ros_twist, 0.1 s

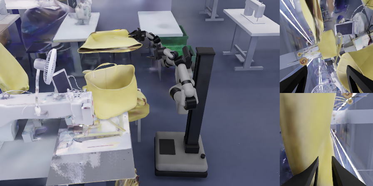R 486 -257 756, 95 32 -1, 2 -3 100, 20. L 332 114 779, 89 -38 -25, -14 29 -95, 59. Base. Camera 325 1696 1517, 3 -82 -56, -100 -4 0

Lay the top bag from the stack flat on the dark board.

right_twist: {linear: {x: 0.014, y: 0.022, z: 0.037}, angular: {x: 0.15, y: 0.08, z: -0.05}}
right_gripper: {position: 0.000}
left_twist: {linear: {x: 0.013, y: -0.033, z: 0.062}, angular: {x: -0.62, y: -0.17, z: 0.07}}
left_gripper: {position: 0.060}
cmd_vel: {linear: {x: 0.000, y: 0.000}, angular: {z: 0.00}}
